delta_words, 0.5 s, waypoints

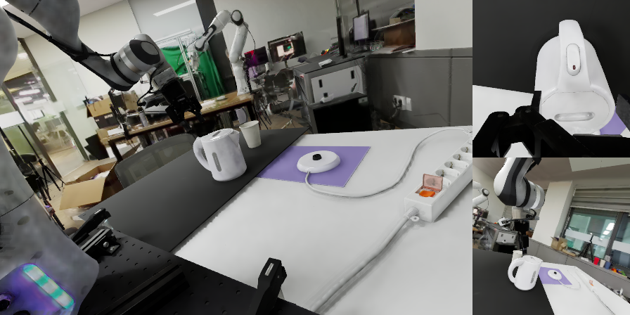R -201 163 868, 28 95 -16, 50 0 87, 79. Camera 379, -10 35 93, 96 28 0

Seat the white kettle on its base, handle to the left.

R left 2 down 76 away 2 tipnear 3 tipright 5 open 1
